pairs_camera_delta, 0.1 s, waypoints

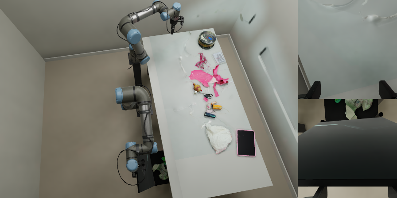R -118 552 1557, -1 39 92, 12 91 -39, 88. L 240 -703 2002, -1 39 92, -11 91 -39, 88. Camera 1866, 0 -39 -92

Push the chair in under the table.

R: position x=+6 y=-2 z=+1 rotation rx=-0.1 ry=-0.2 rz=-0.4 | L: position x=+0 y=+0 z=+0 rotation rx=+0.0 ry=-0.1 rz=-0.1
